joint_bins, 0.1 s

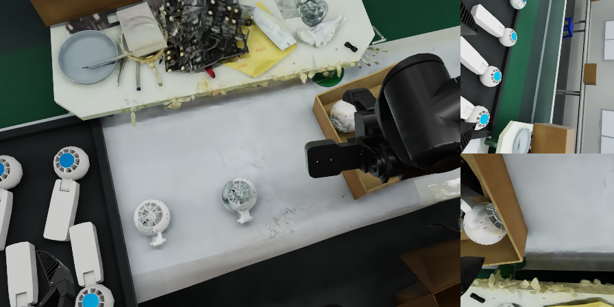R joints 39 -120 -23 -141 -97 59 -44, 360 -353 76, 50 -28 -82, 74 -36 57, 70. L joints 3 7 8 -156 15 77 -3, 474 224 200, 94 -14 -30, -14 -99 2, 94. Camera 233 21 889, 24 -19 -95, -61 -79 0

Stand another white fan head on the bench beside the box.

132 127 128 131 132 126 130 188 128 128 128 128 128 128 128 255
